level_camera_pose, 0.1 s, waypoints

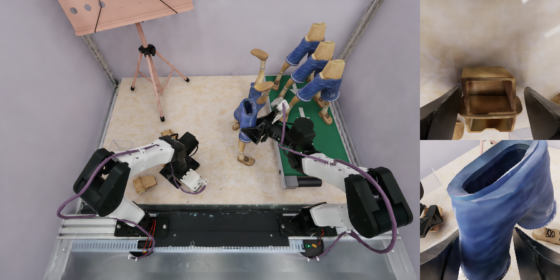R 117 665 441, -81 0 59, 57 28 78, 59. L -171 842 338, -1 100 -1, -65 -1 -76, 73. Camera 860, -3 87 50, 100 4 0
R529666360419500559557528578059 L457710335499600499435499424073

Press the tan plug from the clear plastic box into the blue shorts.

R529666360419501559556528578018 L457711335499600499435499424073
